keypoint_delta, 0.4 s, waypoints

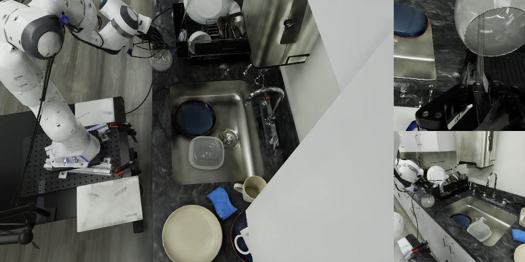R -137 1003 955, 62 78 10, -20 4 98, 8. Camera 1152, 1 89 45, 100 -1 0

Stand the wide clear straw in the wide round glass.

R489532504500501490495499519
